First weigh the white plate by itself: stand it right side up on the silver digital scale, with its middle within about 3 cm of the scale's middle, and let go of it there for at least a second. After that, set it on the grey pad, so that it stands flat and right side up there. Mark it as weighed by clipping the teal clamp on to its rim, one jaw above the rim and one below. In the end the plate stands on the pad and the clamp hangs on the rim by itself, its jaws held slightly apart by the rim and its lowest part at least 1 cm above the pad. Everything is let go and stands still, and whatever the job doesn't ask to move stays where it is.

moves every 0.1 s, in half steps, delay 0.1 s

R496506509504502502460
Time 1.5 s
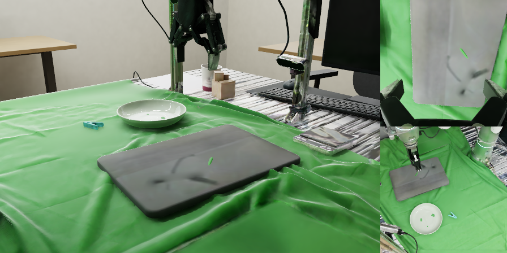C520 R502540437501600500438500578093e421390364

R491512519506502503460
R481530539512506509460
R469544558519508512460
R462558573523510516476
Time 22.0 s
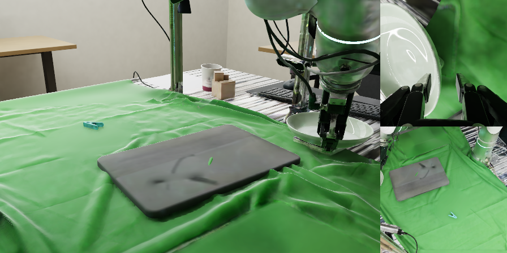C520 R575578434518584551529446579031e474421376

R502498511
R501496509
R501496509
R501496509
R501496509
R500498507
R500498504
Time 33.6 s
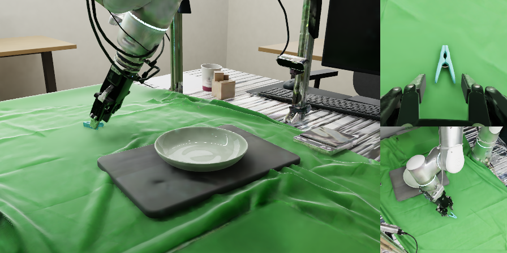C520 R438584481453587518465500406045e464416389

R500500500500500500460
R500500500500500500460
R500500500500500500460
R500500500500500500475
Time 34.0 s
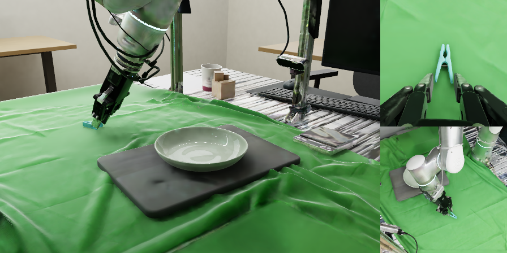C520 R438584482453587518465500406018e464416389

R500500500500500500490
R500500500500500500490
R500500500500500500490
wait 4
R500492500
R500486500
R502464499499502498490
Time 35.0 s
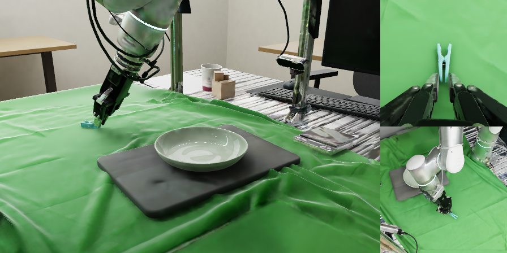C520 R438584481453587518465500406011e463415389

R501444497498504497490
R510418485491514480490
R520404470482526462490
R521402453481524451490
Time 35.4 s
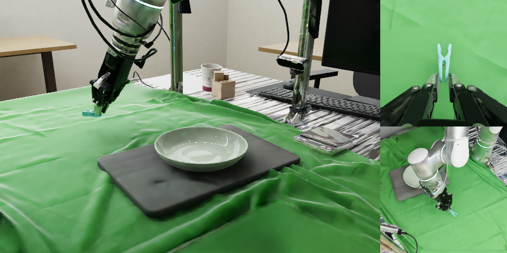C520 R440573479463591516455497411011e452406383

R523410440479524448490
R535436422477526449490
R539452412476526451490
R545478395475528452490
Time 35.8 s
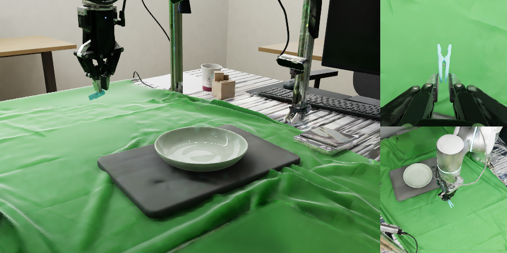C520 R446557468499600504436503423011e425392373

R550492395476528451490
R547502389475528452490
R546504388474528455490
R542502394474528455490
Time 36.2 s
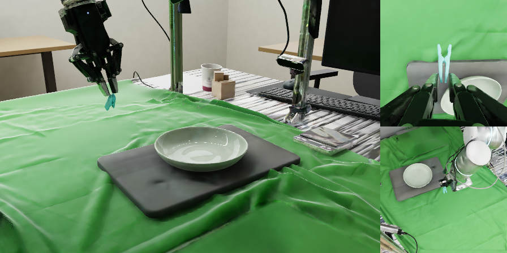C520 R457554447533593483422517439011e417390369

R543502396474528455490
R541504400472528456490
R541504400472530456490
R538514422476528459490
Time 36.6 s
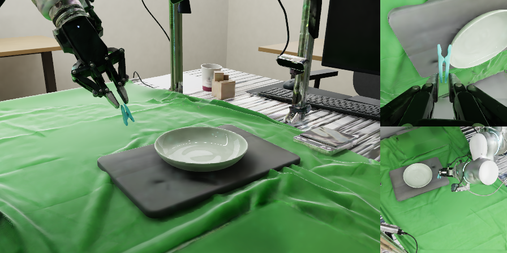C520 R467553425555572457418535454010e419393381

R536522439477526460490
R530538468479522468490
R524550493483518475490
R517540509489512485490
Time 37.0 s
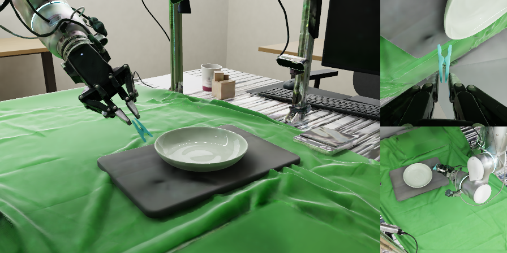C520 R474557414562549438422551463010e423403405

R511528510492508491490
R505512509499504494490
R500506504
hold
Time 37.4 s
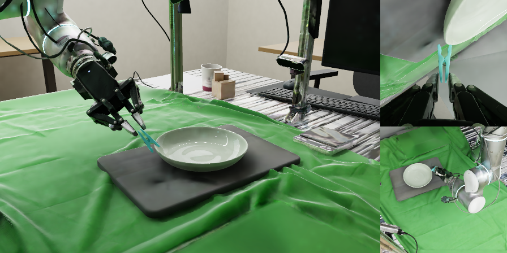C520 R476562415562542433424554464010e423411418

hold
R501502502
R502504503499500503490
R505508504
R508512507498502504490
R512516505
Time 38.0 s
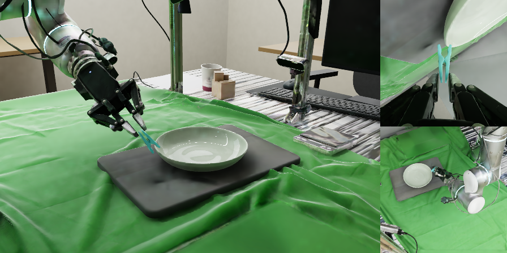C520 R476563415561542433423553463010e424412419

R512518505
R511516503
R508516502
R508512502
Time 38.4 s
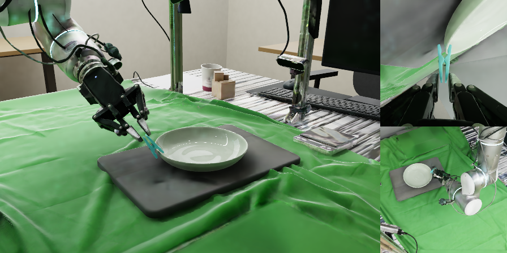C520 R478566416560542433423552463010e425414421

R505508501
R503502501
hold
hold
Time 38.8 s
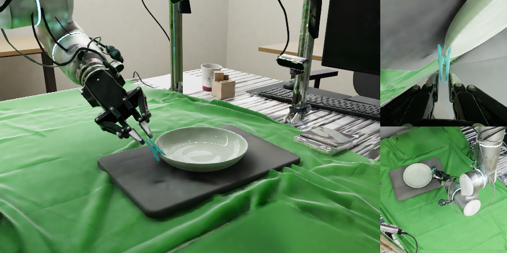C520 R479567417560542432423552463010e425415422

hold
R502500499501500502536
R502500499501500502536
R500500500500500500536
R499500498500500500523
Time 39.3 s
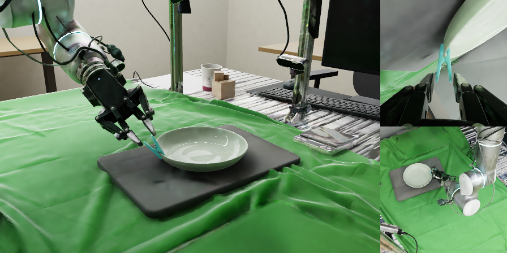C520 R479567417560543432422552464031e426415422

R499500498500500500509
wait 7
R497498502
R492494502
R485482506
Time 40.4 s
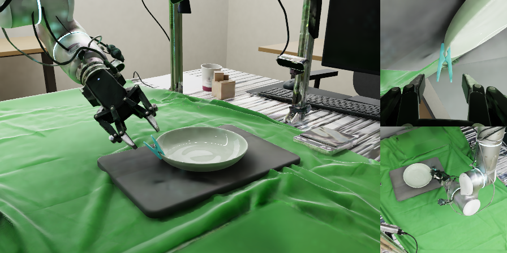C520 R479567417560543432422552464046e425415421

R479474512
R473458521
R468446525
R473430532
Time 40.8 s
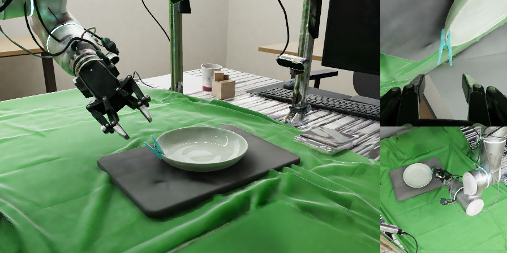C520 R474561417559542431422551464046e423412418

R478422534
R485440530
R490460522
R494482510
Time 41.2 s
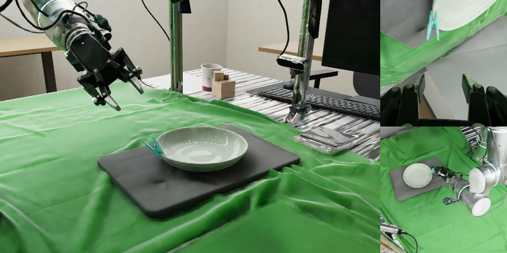C520 R471548421560543432422552464046e420406412

R499494505
hold
hold
hold
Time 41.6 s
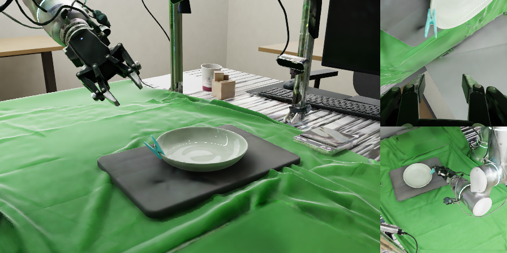C520 R470547422560543432422552464046e420405411

hold
hold
hold
hold
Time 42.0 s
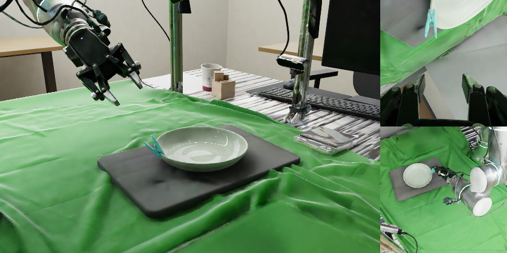C520 R470547422560543432422552464046e420405411

hold
hold
hold
hold
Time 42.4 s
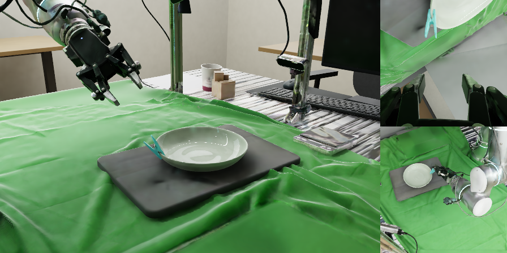C520 R470547422560543432422552464046e420405411

hold
hold
hold
hold
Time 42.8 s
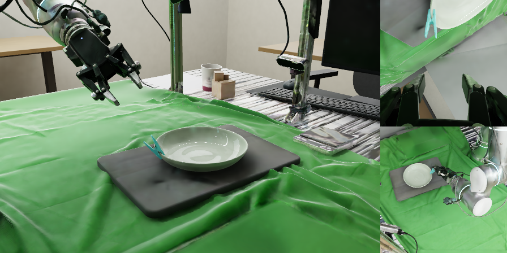C520 R470547422560543432422552464046e420405411

done
